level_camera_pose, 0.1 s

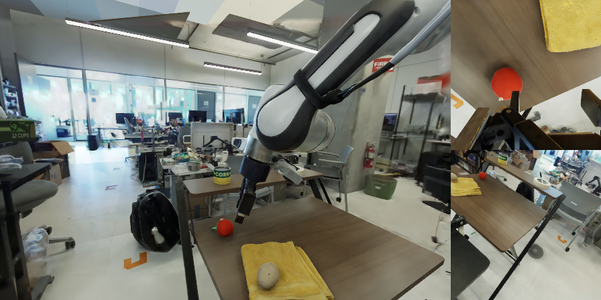R 47 259 468, -25 97 7, -13 4 -99, 70. Camera 372, 0 17 99, 100 -3 0
R512565367475597507487504401070

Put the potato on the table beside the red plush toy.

R517563359478598502509504401070
